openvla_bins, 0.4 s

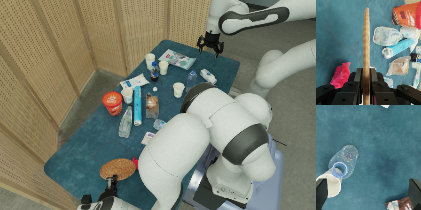R 290 -291 1121, 1 63 77, 85 40 -34, 85. L -177 308 797, -3 -29 96, -3 -96 -29, 7. Camera 997, 0 -63 -78

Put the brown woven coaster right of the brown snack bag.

128 128 128 128 128 128 255 147 97 141 127 136 138 1
